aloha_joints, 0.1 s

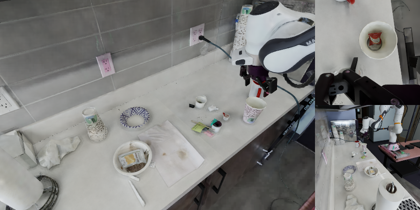R joints 2 -5 -8 -141 -29 133 -72, 454 -119 203, -3 -34 -94, -100 9 0, 88. Camera 163 513 648, 66 -36 -66, -52 -85 -6
[0.026, -0.092, -0.148, -2.457, -0.504, 2.314, -1.254, 1.00]

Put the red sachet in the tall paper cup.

[0.024, -0.083, -0.146, -2.451, -0.505, 2.319, -1.253, 1.00]
